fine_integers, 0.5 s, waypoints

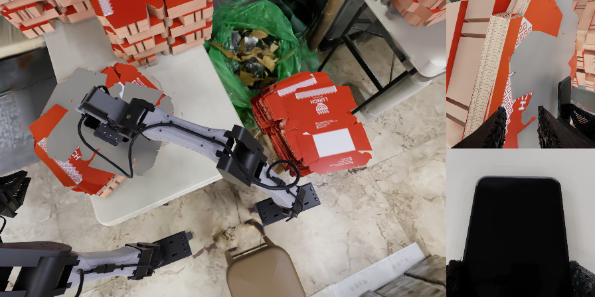R 409 213 320, 45 48 -75, 73 -68 0, 77. L 320 464 346, 70 -42 -58, 45 -37 81, 26. Camera 42 -11 984, 25 -9 -96, -34 -94 0
40931,21324,32050,-24756,-10754,-9402,7673,31988,46405,34589,20113,10251,6167,2602

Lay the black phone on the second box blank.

42410,22932,33575,-23880,-10467,-10677,6046,32010,46441,34585,20107,10389,6199,2636
